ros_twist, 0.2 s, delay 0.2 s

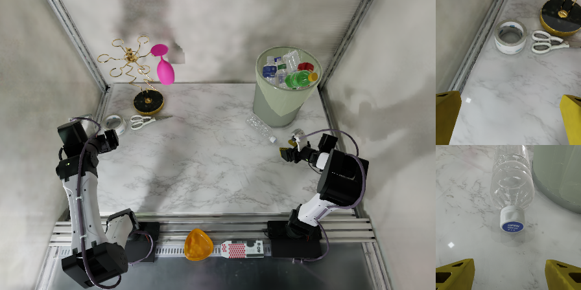R 346 -315 62, 65 57 -51, 64 -76 -3, 53. L 273 403 251, 74 23 -63, 30 -96 0, 82. Camera -166 -6 965, 50 -1 -87, -1 -100 1

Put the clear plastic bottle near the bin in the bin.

right_twist: {linear: {x: 0.045, y: 0.038, z: -0.027}, angular: {x: 0.00, y: -0.02, z: 0.00}}
right_gripper: {position: 0.054}
left_twist: {linear: {x: 0.000, y: 0.000, z: 0.000}, angular: {x: 0.00, y: 0.00, z: 0.00}}
left_gripper: {position: 0.082}
